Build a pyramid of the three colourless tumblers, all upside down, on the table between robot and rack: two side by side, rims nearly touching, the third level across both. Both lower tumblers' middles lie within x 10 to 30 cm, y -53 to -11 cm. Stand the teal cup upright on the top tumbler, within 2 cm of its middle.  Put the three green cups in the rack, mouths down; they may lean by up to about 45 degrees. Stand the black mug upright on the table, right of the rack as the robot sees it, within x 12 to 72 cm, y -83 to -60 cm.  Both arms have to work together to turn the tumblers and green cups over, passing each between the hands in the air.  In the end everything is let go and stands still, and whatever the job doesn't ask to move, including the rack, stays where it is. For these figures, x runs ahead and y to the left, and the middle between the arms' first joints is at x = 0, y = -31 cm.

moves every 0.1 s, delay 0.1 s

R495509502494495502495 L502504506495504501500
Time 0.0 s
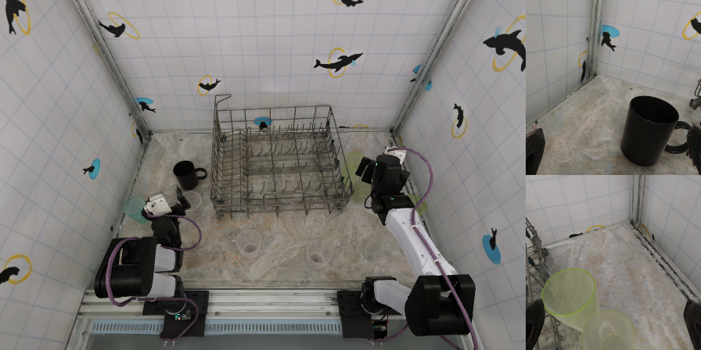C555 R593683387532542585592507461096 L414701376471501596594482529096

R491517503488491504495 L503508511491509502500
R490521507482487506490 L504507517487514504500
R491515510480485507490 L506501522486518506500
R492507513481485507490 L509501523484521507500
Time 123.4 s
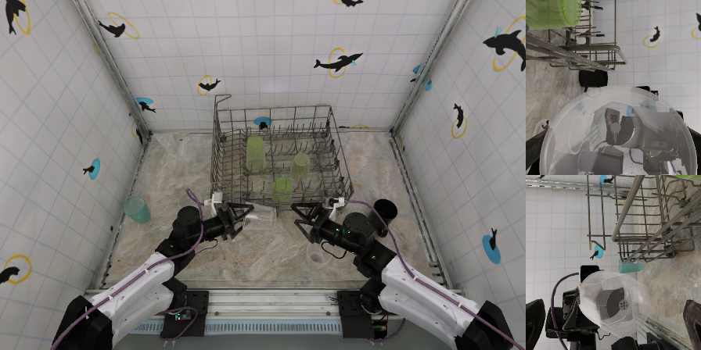C555 R521685344418514556514599496095 L488686349588511546512401501082

R491481501505503511500 L494478502503495488500
R492487501504502508500 L494480502504496489500
R493491499503502507500 L495482501504497490500
R494492499502502506500 L495482501505497491500
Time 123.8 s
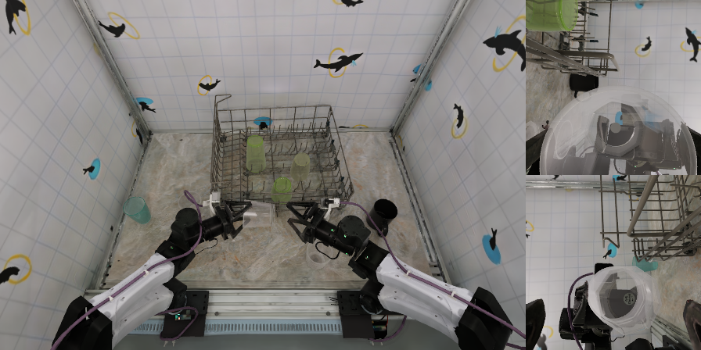C555 R517682344418507556506600498095 L487685350587507549505400505082

R493493499502501506500 L495482501505497492500
R494494499502501505500 L495483501505497492500
R496495500502502504500 L495484500505497493500
R499494500503502503500 L495485500506497494500
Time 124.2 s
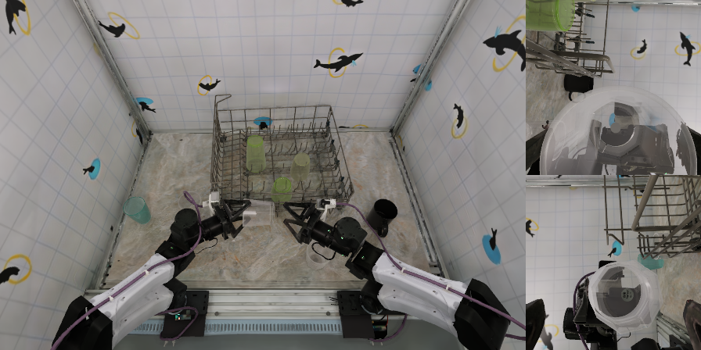C555 R514682343417504556503600497095 L487684350586505551502400507082

R501494501503502503500 L496485499506498495500
R501496501502502502500 L496485499507498495500
R501498501 L497486499507499495500
R501498501 L498489499505499496500
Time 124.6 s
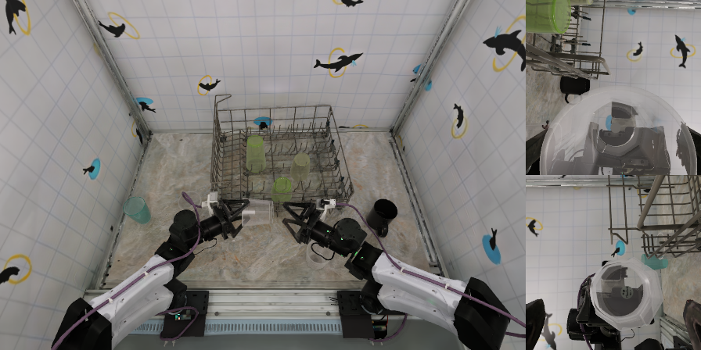C555 R514681343417502556501600498095 L486683350585502552499400506082

L499492500503499498500
L499494500
L500497500
hold
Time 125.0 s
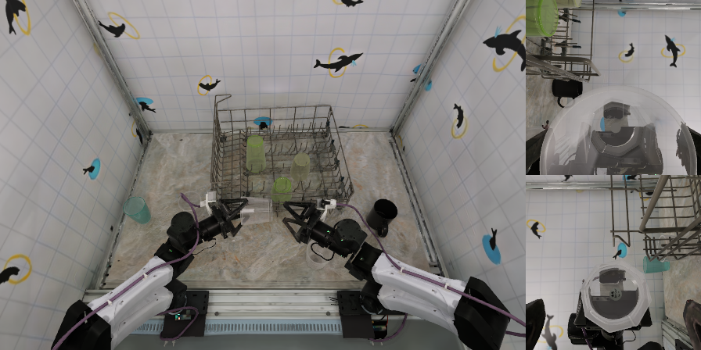C555 R514681343418501557500600499095 L486680350585498553496400502082

hold
hold
R499502498500502499500 L504500501500496500500
R498502498500504499500 L507500502500492500500
R496502494500504499500 L514500496500493500500
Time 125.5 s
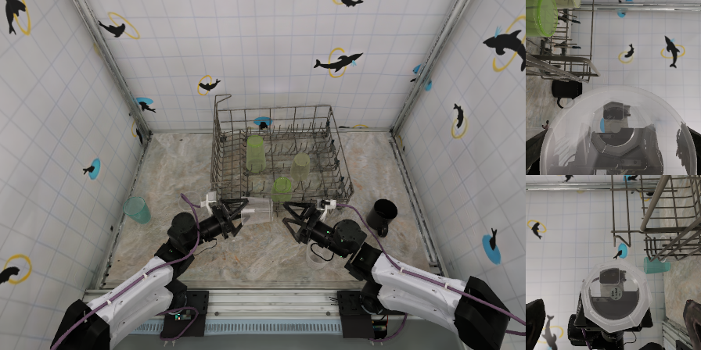C555 R514681343418501557500600499095 L487680350584498554496400502082

R496502493500504499500 L514500494500494500500
R498502495500503499500 L509500497500494500500
R499501497 L506499498500495500500
R499501498500502499500 L505499498500496500500
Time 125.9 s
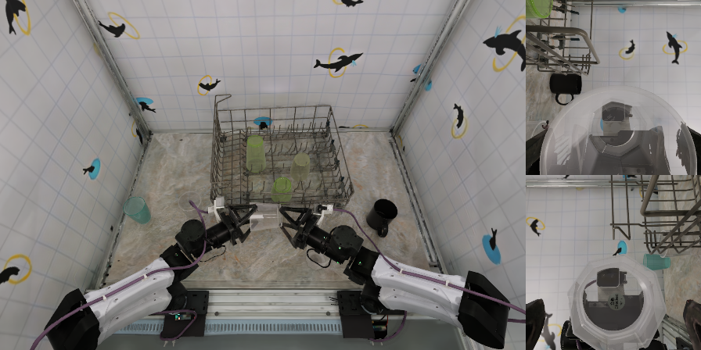C555 R511681340419501558501600499095 L492680345584498555497400502082

R498501496 L506499496500498500500
R498501496 L506500496500499500500
L503499499
R500501499500500499500 L503499498500500500500
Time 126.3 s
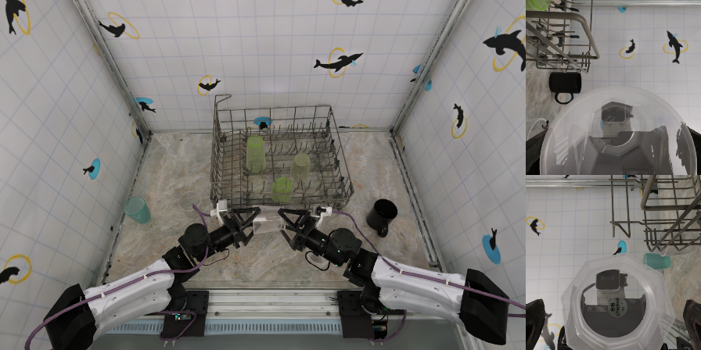C555 R510681338419501558501600499095 L495680343584498555497400502082

R500501499 L503499497500501500500
R499501497500498499500 L505499495500502500500
R498501496 L506499494500503500500
R498501496 L504499496
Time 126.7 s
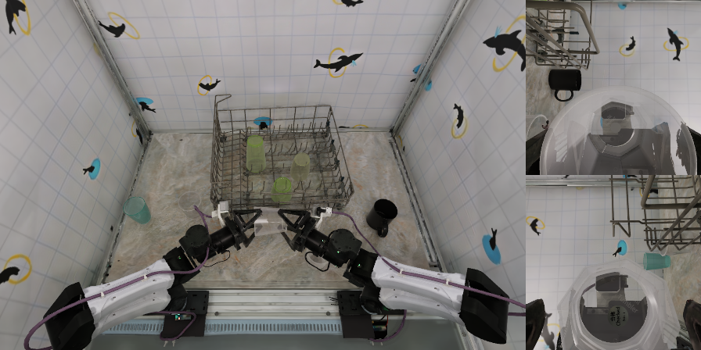C555 R510681338419501558501600499095 L496680342584498554497400502082

R498501496500498499495 L503499498
R499501498500499499495
R500501499500499499490
R500501499500499499490
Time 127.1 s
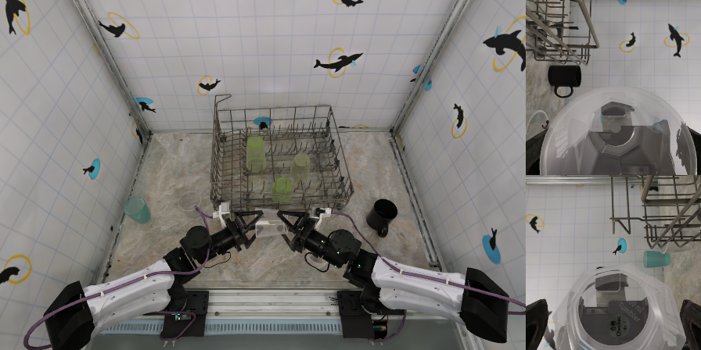C555 R510681337418501558501600499089 L496680341585498552497400502082

R500501499500499499490
R500501499500499499490
R500501499500499499490
R500500499500499499490
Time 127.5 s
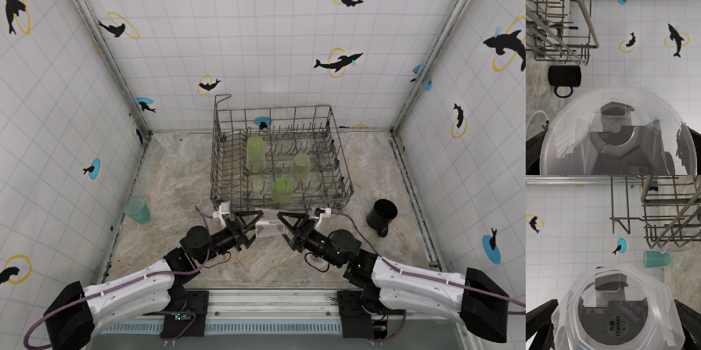C555 R510681337418501558501600499073 L496680341585498553497400502082

R500499500500499500490
R500499500500500500490
R500499500500500500495
R500499499500499500495
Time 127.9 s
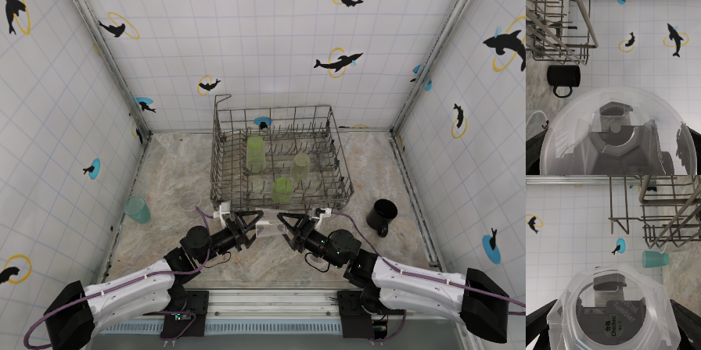C555 R510681337418502558501600499071 L497680341585498552497400502082

R500499500500500500495
R499499500500499500505
R499500499
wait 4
R499500499
R499500499
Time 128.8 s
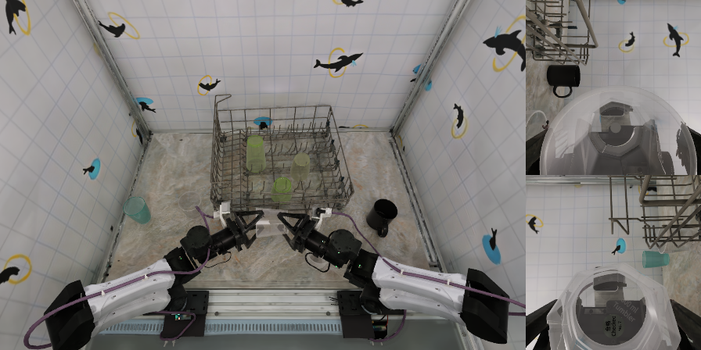C555 R510681337418502558501600499071 L497680341585498552497400502082

R498500499
R499500498
R499500499
hold
L499501500500500500514
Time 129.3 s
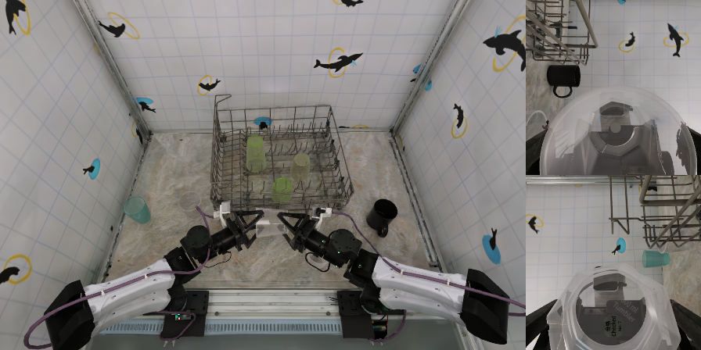C555 R510681337418501557501600499071 L497680341585498552497400502082

L499501500500500500514
L500501500500500500509
R501497503501503501500 L500504499
R502497503501503501500 L500504499
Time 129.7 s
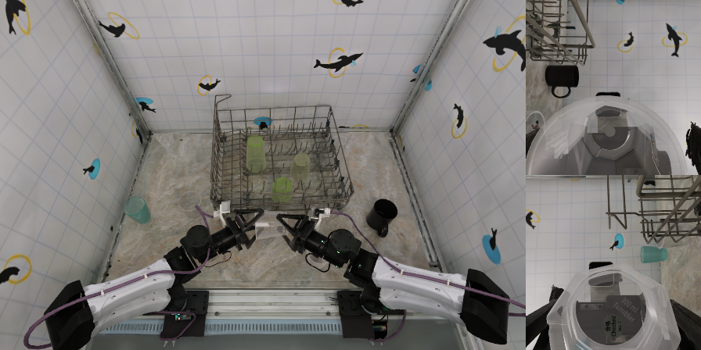C555 R510682336417503555502600498071 L497679341585498552496400501095

R502497504501503501500 L499504500
R502498505501498501500 L497502501500505500500
R502499506500494500500 L495501501501509500500
R505504510501492497500 L488502512500506500500
R506508511502492493500 L485503518500503500500
R503509507502492492500 L488502515500502500500
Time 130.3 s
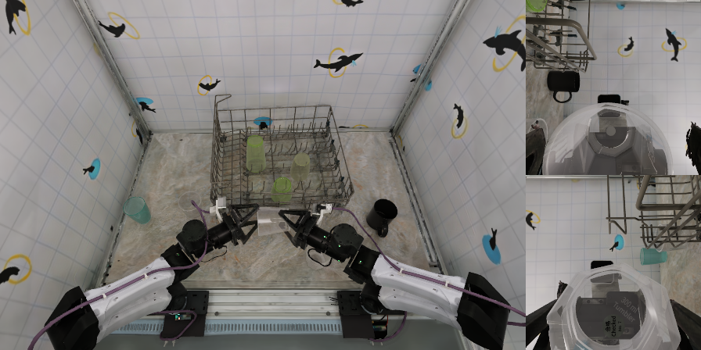C555 R512682340416503554503600499071 L493680346584498554496400502095

R499513500505491488500 L487501516500496500500
R496513495508490485500 L484500518500490500500
R495512493511489482500 L478499523500484500500
R494511492512488481500 L473499528500478500500
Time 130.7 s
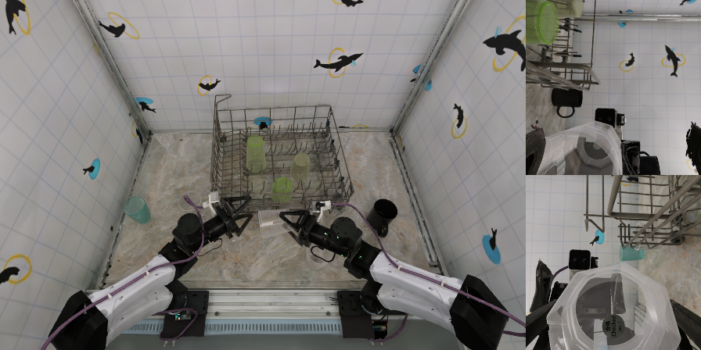C555 R513689341414514549517598503071 L487680352580499560497400502095

R494510492513487480500 L473498527501478500500
R494511491513487480500 L474497524501479500500
R496512492513487480500 L480499518501484500500
R497512493513487480500 L485501514500489500500
